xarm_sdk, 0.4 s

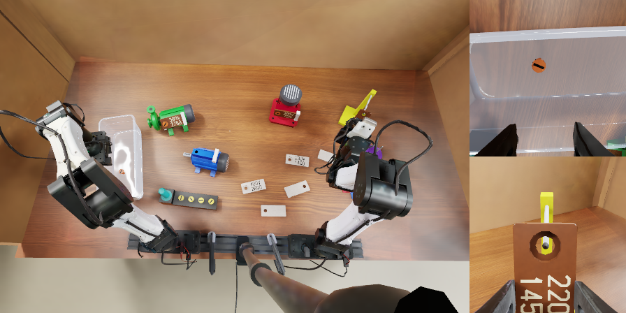R 406 -384 137, 88 -45 -14, -45 -89 0, 40. L 244 456 150, 0 0 -100, 98 18 0, 37. Camera -37 23 930, 36 2 -93, 4 -100 -1
right.set_servo_cartesian([406.4, -383.5, 137.5, -178.8, -81.7, -28.0])
right.set_gripper_position(356)
left.set_servo_cartesian([244.0, 455.8, 150.2, -179.9, 0.1, 100.3])
left.set_gripper_position(331)

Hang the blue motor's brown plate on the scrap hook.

right.set_servo_cartesian([409.5, -384.8, 138.2, -177.6, -77.0, -29.1])
right.set_gripper_position(263)
left.set_servo_cartesian([243.9, 455.8, 150.3, -180.0, 0.1, 100.3])
left.set_gripper_position(341)
